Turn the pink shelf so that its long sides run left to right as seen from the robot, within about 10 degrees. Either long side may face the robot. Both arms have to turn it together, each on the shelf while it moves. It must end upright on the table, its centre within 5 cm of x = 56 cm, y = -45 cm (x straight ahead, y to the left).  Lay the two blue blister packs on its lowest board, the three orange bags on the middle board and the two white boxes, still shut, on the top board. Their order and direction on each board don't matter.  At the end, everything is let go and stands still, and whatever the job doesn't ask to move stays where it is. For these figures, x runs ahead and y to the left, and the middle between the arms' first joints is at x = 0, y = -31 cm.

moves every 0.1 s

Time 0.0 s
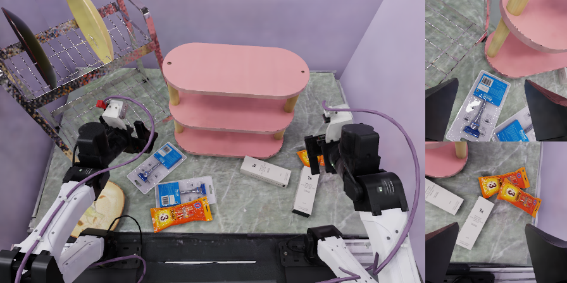C559 R583674351507560580595472512088 L453690378542528586590474465088

R493504505503496495500 L504500500499497494500
R486508510506493489500 L509501499498494487500
R480513517510490483500 L514501499497492480500
R480510524515491479500 L518496500498490476500
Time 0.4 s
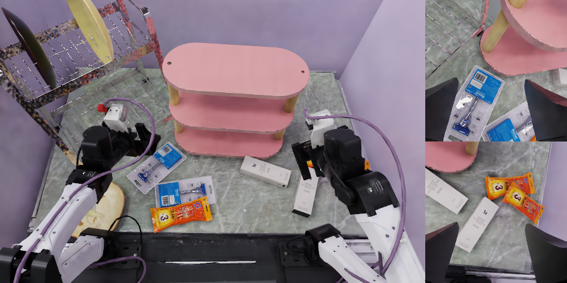C559 R576680353503560580590464524088 L456694377541530586588464471088

R485505529519495477500 L518489503501489473500
R486501532522497477500 L517485505502488471500
R485497532523498477500 L516485506503488470500
R484496530523498477500 L515484506502488470500
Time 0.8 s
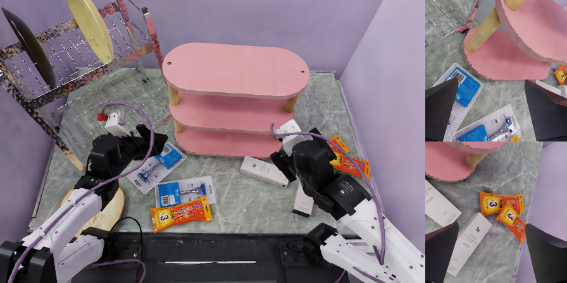C559 R569688360505548587576441528088 L461695376539523589579443480088

R481494526523498477500 L516484506502488469500
R480492523523498478500 L516484506502488469500
R478489518522497478500 L516483506503487469500
R477486515521497479500 L515483506503487469500
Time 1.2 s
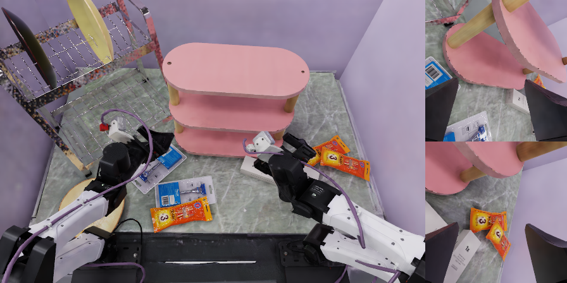C559 R560693365506534594555420525088 L467697376536518592564424490088

R476484511520496479500 L514482506503486468500
R475484508519495479500 L512480506502485468500
R475483505518495479500 L511480505502485468500
R475482503517495480500 L510480505502485469500
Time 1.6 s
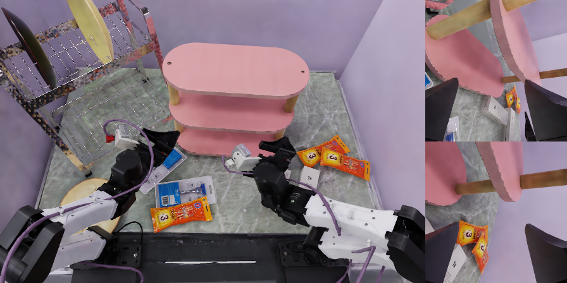C559 R551695367503522598529406520088 L473696376529512595544410498088

R483482502514498487500 L505482505503488475500
R487482502513499489500 L503484505503489477500
R489483502512499491500 L502483504503490479500
R488487501510499490500 L504485502503491480500
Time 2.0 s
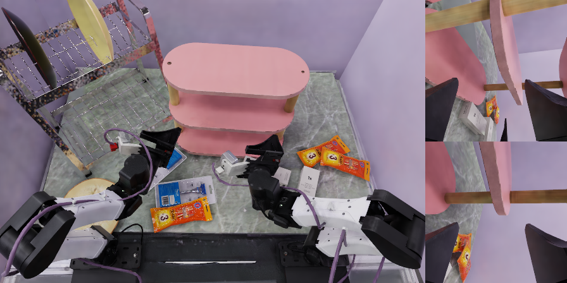C559 R545694368500512599513402512088 L475695377523508597527404502088

R490490500508499492500 L504487501502493483500
R493489500508500494500 L503488502503493485500
R495490500508500496500 L502489502503494485500
R494492500507501495500 L504490501503494486500
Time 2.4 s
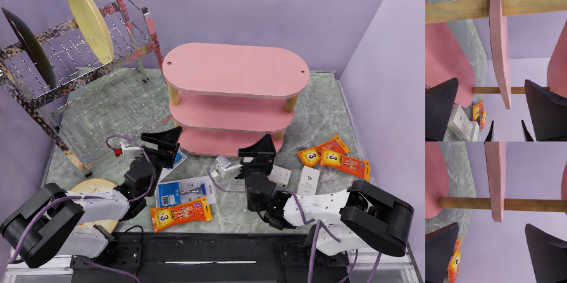C559 R542694369498508600503400508088 L477695377519506598515401503088

R493494500506500495500 L504490500503495486500
R493493501506500496500 L505489500503495485500
R496492500506501498500 L502489500503496488500
R498491499505501500500 L500490501503496491500
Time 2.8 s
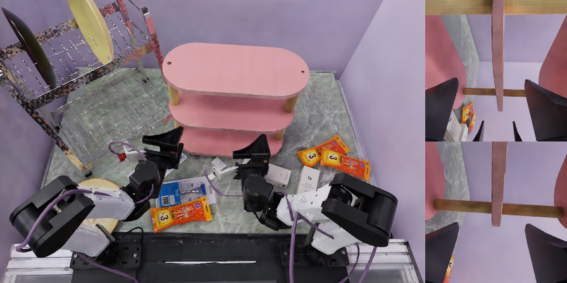C559 R539694370497505600496400504088 L479695377516504599506400504088

R500491498504501502500 L499489501503497494500
R502492498503501503500 L500490501502498496500
R502494498502501502500 L501493500502499497500
R502495498 L501493500502499498500
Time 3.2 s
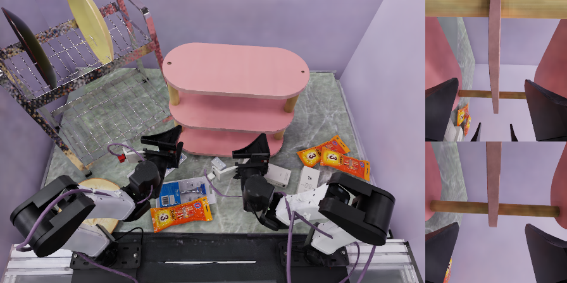C559 R539693370497503600497400502088 L478694377514503599503400503088

R502496498 L502494500
R501497499 L501495500
R501497499 L501496501
R501498500 L501497501
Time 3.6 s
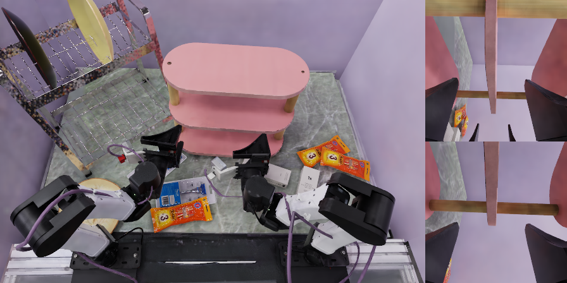C559 R539693369498502600497400502088 L478693377514502599501400501088

R500498500 L501498501
L501499501
L501498501
L501499501
L501498501
L501498501
L501498501
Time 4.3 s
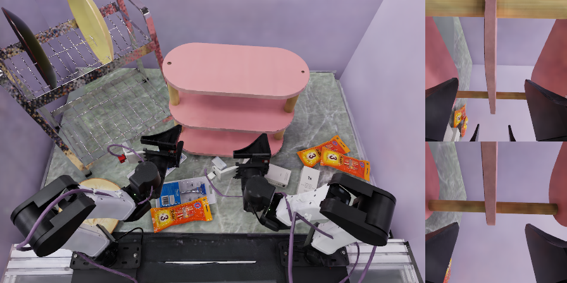C559 R539692369498501600498400501088 L478692377514501599501400501088

hold
hold
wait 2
R499501509500500500494 L503503514500501500494
R498502518500500500494 L505504528500501500494
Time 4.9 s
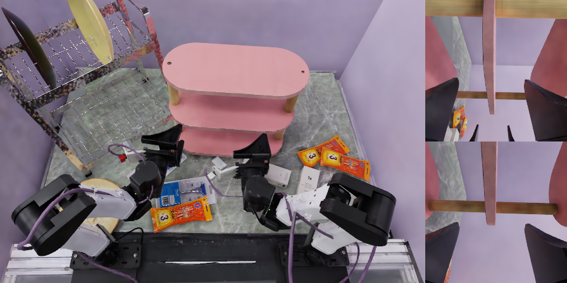C559 R540692369498502600498400502084 L479693378514501599501400501084

R497503525500500500487 L506505537500501500487
R495502523500500501487 L504502528500501499487
R492498524501498502487 L505497521501502499487
R491495524502497503487 L506495517502503498487
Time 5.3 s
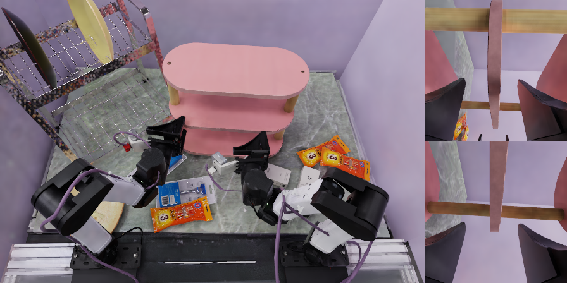C559 R540694375500503600496400503067 L480694388513502599502400502068

R492496527502498503487 L505497519501502499487
R493497525501498502487 L503500518500502499487
R492496520501498502490 L502500512500502499490
R492495517501498502494 L501500507500502500494
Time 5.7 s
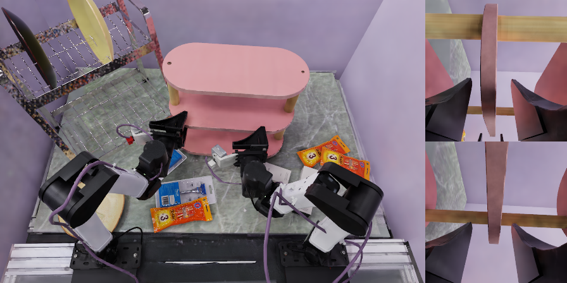C559 R540694380500503600497400503051 L481693393513501599501400501052

R493497516 L501502503
R494499517 L500503501
R495500517 L500502501
R495500517 L500503501
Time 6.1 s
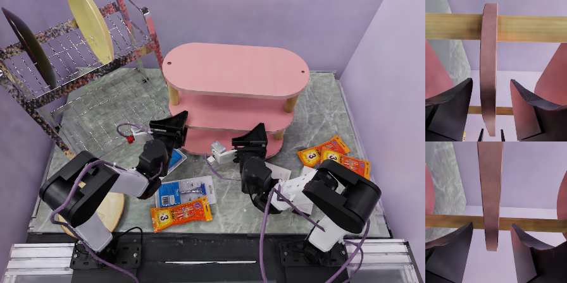C559 R539693383499502600498400502050 L482693393514501599501400501051

R495500515 L499503501
R495500512500499501494 L499502501500500500494
R495500510500499501494 L499501501500500500494
R495500509500499501487 L500501500500500500487
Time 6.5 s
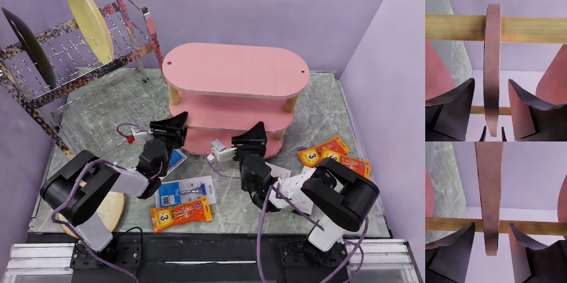C559 R539693384499502600498400502044 L482694394515502599501400502044

R496500508500499501487 L500499500500500499487
R496500508500499501487 L500499500500500499487
R497500507500499501487 L500499500500500499487
R498500504500499500487 L500499500500500499487
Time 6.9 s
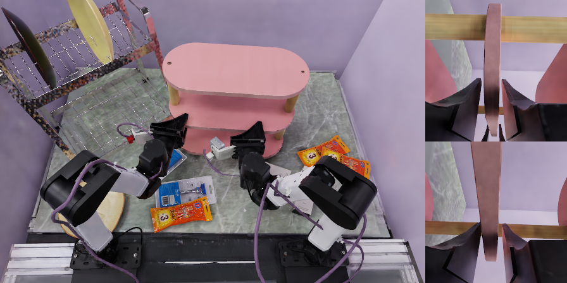C559 R538693386498502600498400502025 L482694394515502599501400502026

R499501501500500500487 L499499500500500499487
R500501500500500500487 L500499500500500499487
R500501500500500500489 L500499500500500500489
R500501500500500500491 L500500500500500500491
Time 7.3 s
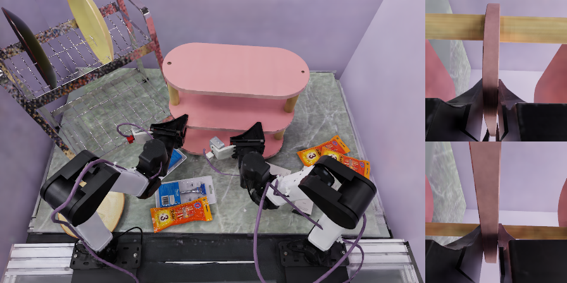C559 R538693386498502600498400502016 L482694394515502599501400502016

R500501500500500500494 L499500500500500501494
R500501500500500500494 L499500500500500501494
R500501500500500500504 L499500500500500501504
hold
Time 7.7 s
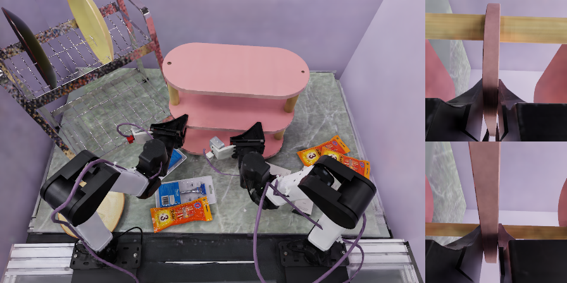C559 R538693386498502600499400502016 L482694394515502599500400502016

hold
hold
R507501505 L506501503500499501500
R514501509500498499500 L513501506500498501500
R523501518500497499500 L522500512500496501500
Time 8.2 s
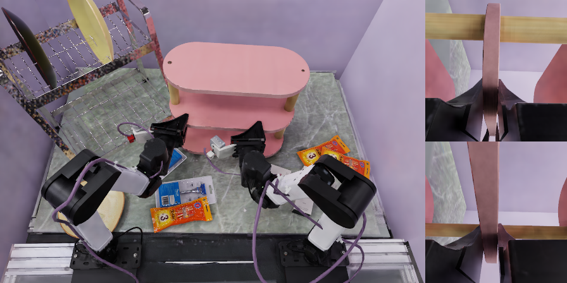C559 R539693388497502600499400502016 L483694395514502599500400502016

R531501523499496499500 L528500517500494501500
R533502526499495499500 L531501519500494501500
R533502526499494499500 L530501519500494501500
R529502527499494499500 L527500521500494501500
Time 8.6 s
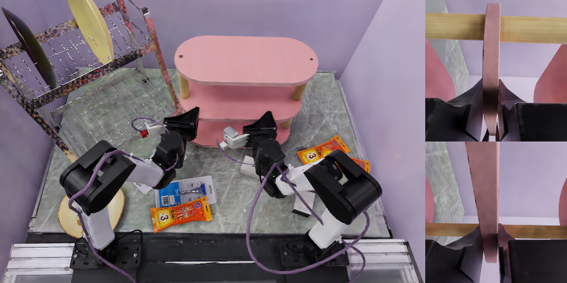C559 R548693398492502600500400502016 L491694402509502600500400502016

R526502528499494498500 L524501522500494501500
R521502532499494499500 L520500526500493501500
R516502534499493499500 L515500527500492501500
R509502526499494499500 L508501520500493501500
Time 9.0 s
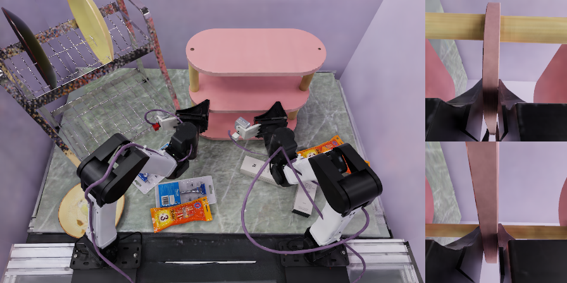C559 R556693408488501599500400501016 L499694409506502600500400502016

R505503522498495499500 L505501517500493501500
R503503519498495499500 L502501515500493501500
R504503521498496499500 L502500516500493501500
R503503519498496499500 L502501515500494501500
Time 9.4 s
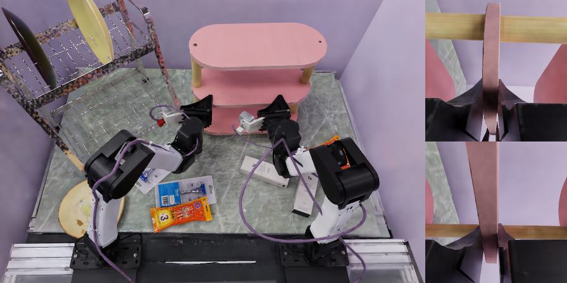C559 R558693414484501599500400501016 L501694414503502600500400502016

R501503515498497499500 L501501512500494501500
R500503512498498499500 L501501510500495501500
R500503511 L501501509500496501500
R499503511498498499500 L500501509500496501500
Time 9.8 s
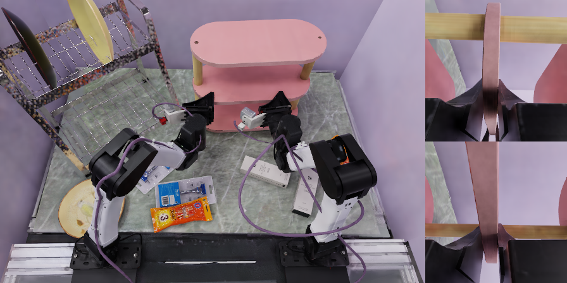C559 R559693418483501599500400501016 L502694417501502600500400502016

R499503510498498499500 L500500509500496501500
R499503510498497499500 L500501509500496501500
R498503507498498500500 L500501507500497501500
R498503504 L499501504500497501500
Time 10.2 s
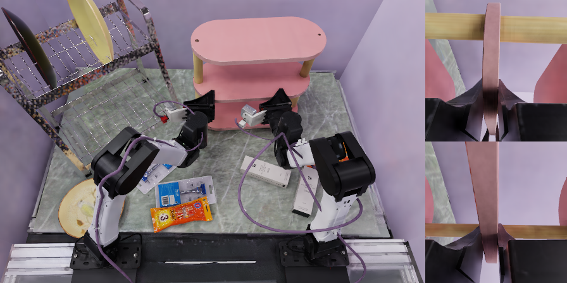C559 R559693420482501598500400501016 L502694418500502600500400502016

R497503502 L499501503
R497503501 L499501502
R497503501 L499501502
R497503501 L499501502
R497503501 L499501502
R497503501 L499501502
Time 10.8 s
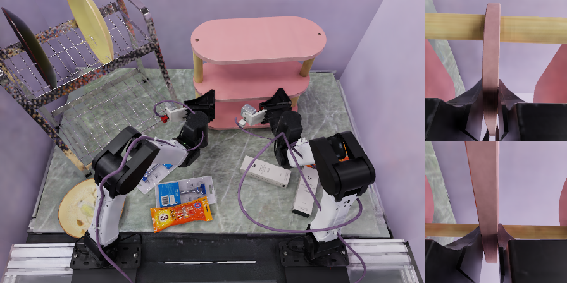C559 R559693421482502598500400502016 L502694419499502600500400502016

R498503500 L499501501
R498503499
R498503499
R498503499
R498503499
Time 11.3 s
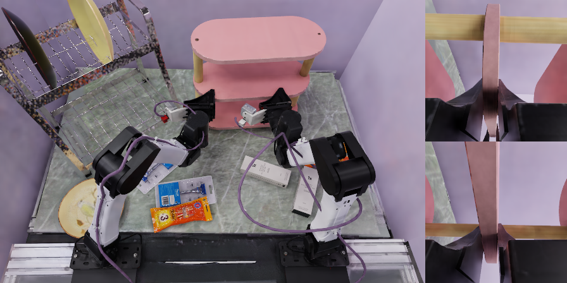C559 R559693421482502598500400502016 L502694419498501600500400501016

R498503498499499499540 L498501499500499501540
R498503497499499499540 L498501498500499501540
R500501497500500500540 L500501497500501500540
R504495496503502500511 L502501496500502499510
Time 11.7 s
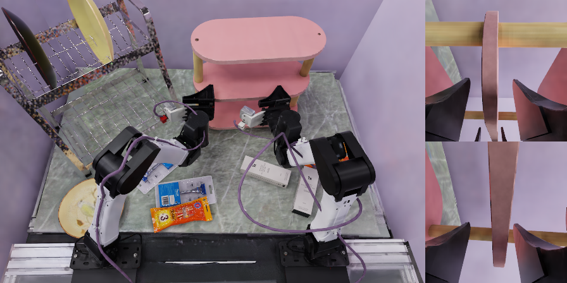C559 R557696421479507597499400507060 L500694420494501600503400501060

R506492496504503500507 L503501495500503498506
R507491495504503500500 L504501494500503498500
R510491480504503500500 L504501480500504497500
R513491466505504500500 L504501466500504497500
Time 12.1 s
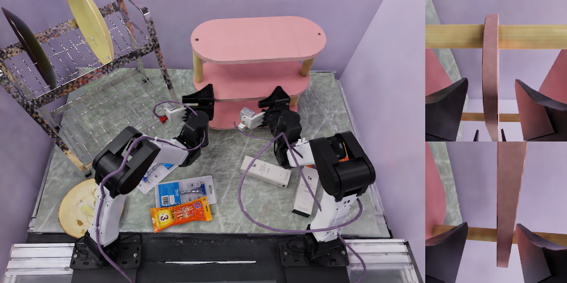C559 R557698419478509597498400509064 L500695419493502600504400502063

R514488461505504501500 L505501461500504497500
R516483458504508506515 L500495455501508501506
R518486458502512511515 L493486455503511504506
R516485465502512511512 L489485464504510504505
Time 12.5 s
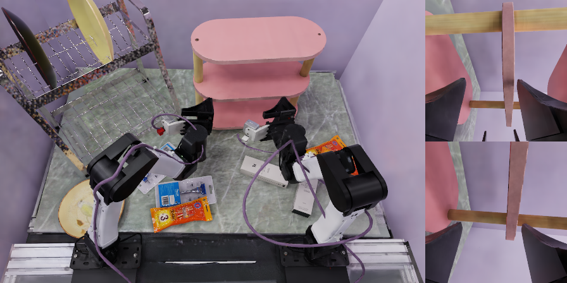C559 R559699407479511597502401512079 L498699407495505600512401505068

R517488468500515514500 L489487468504513508500
R520493471497518517500 L490492472504517512500
R522500467494521520500 L485502470502520517500
R523503466493523522500 L482502470502522519500
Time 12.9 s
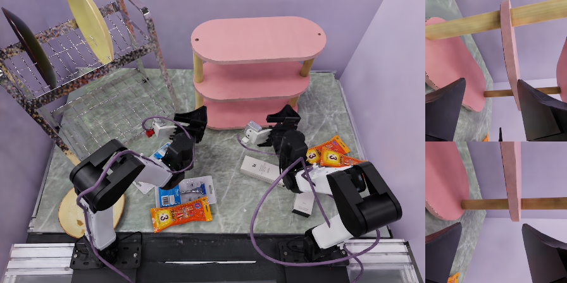C559 R561698399486515598518403517080 L492699400504505600527404503069

R525507466493524523500 L482500472503522519500
R527511466492524523500 L484501470503523520500
R527514465491524523500 L487505469502524521500
R526514464491524523500 L487508468502525521500
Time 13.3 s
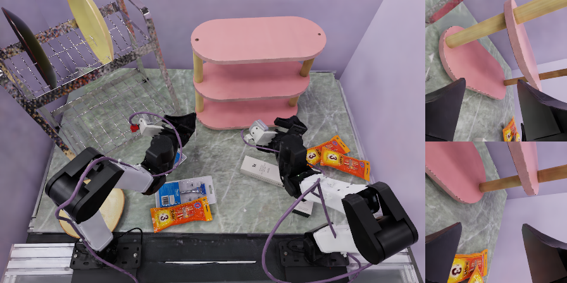C559 R564701391498524597542412523080 L483700395516506599547412498069

R525513464492524523500 L486512467501525522500
R524515464491524523500 L485517465499524523500
R524517463491524522500 L486521464498524524500
R523517463491524522500 L487522463498524524500
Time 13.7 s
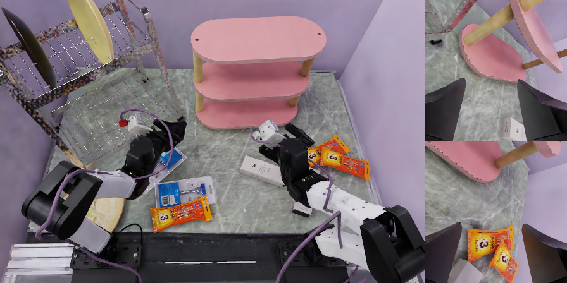C559 R568706381507536593564427523080 L475701390528510596565425489069

R522515464492524522500 L487525463497525524500
R521512465493524522500 L486528461496524525500
R520509466494524521500 L486528461496525524500
R519506468495524521500 L487529459495525524500
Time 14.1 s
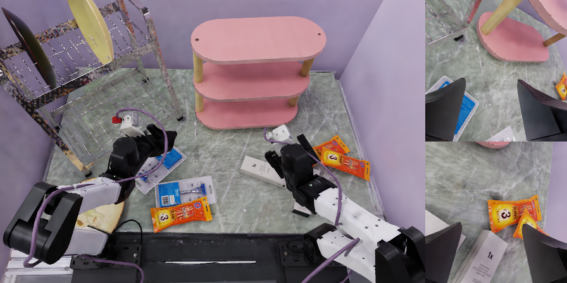C559 R572712370513550586581445519080 L467705384537518591580443479069

R518503469495524521500 L487531459495525524500
R517501470496524521500 L487533458494524524500
R517502470496524521500 L488535457493525523500
R516503470495523521500 L487535457493525523500
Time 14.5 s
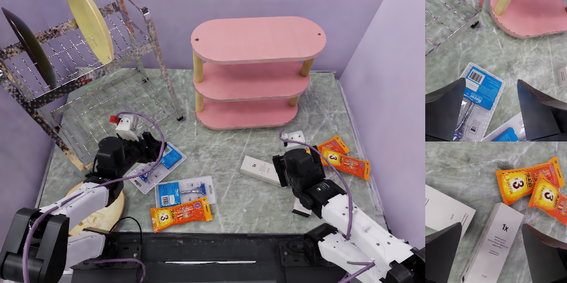C559 R575716359517561578593465507080 L459709378544529585588465467069

R516504470495523520500 L488535457493525522500
R515504471494523519500 L489533458493525521500
R511500481497517513500 L497525465494521514500
R510499484498516512500 L499521468495520511500
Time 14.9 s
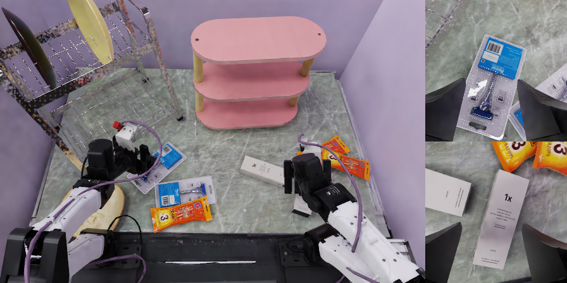C559 R578719350518571568598483492080 L452716370547544577588484455069

R509497487499515510500 L500515472497519509500
R510496488500515510500 L498510475498518508500
R509494493502512506500 L502505480499515504500
R508493496503511505500 L505502482499515502500
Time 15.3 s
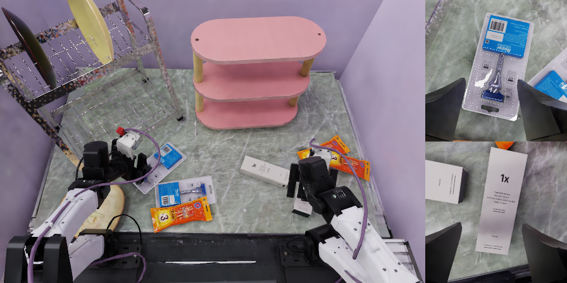C559 R579721344518577562598493481080 L448720366548552571584494446069

R507493498503509503500 L507502483500514500500
R508493499503510503500 L506501484500513500500
R509492500504510502500 L506500485500513499500
R509492500504510502500 L506500485500512499500
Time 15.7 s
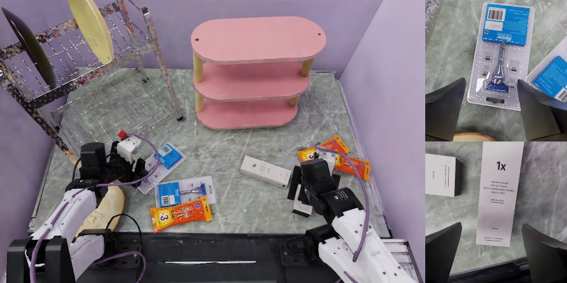C559 R579722341518580558597497474080 L446721364550555567580501440069

R509492500505509502500 L506500486500512498500
R509491502505508501500 L508499487500511497500
R508491505505506499500 L511498489500509495500
R507491507505504498500 L513496491500507493500
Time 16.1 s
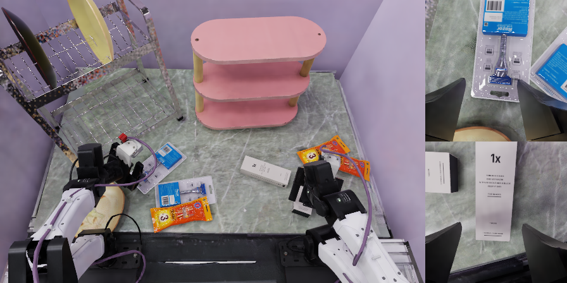C559 R580722339517581556595501469080 L444723362551557565577505436069

R507491509505503497500 L514495492499506492500
R507490510506503497500 L513495492499505492500
R508490510506503496500 L513496492499505492500
R507490510506502496500 L512495493499504492500
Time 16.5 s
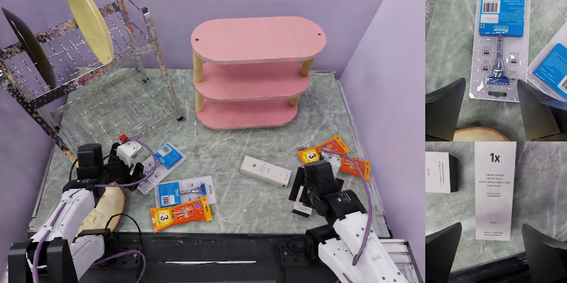C559 R580722339518581556595501468080 L445722361553556564575504434069

R507491509506502496500 L510497494499503493500
R505493508505501497500 L508500495498502495500
R504496505503501498500 L505502496498501497500
R502497503 L502503497
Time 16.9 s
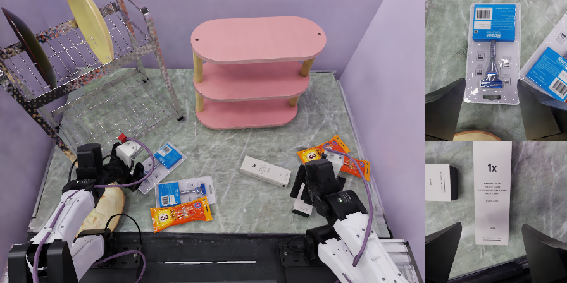C559 R581720341521578559594501466080 L447720361557553563574500432069

L501504497
L500504498
L500504498
R499502499 L499504498
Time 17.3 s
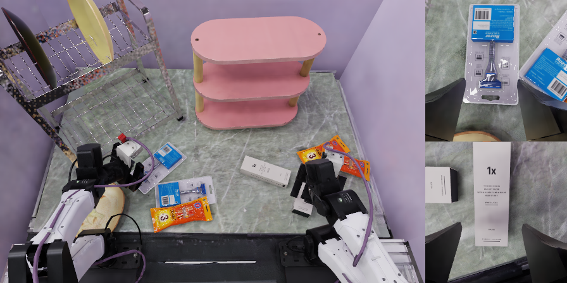C559 R582720341521577560594500466080 L448720361558553562574499432069

R499502499 L499504498
R499502499 L499504498
R499502499 L499503499
R499502499
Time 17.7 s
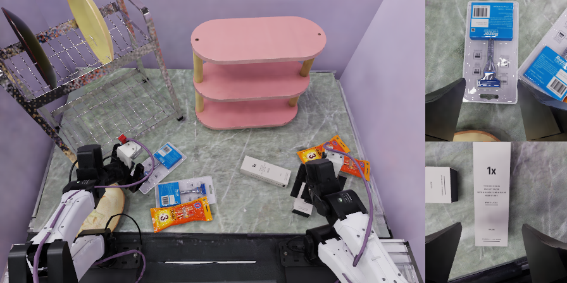C559 R582720341521577560594500466080 L448721360558553562574499432069

R499502499
R499502499
R499516500
R498531501
R498533501
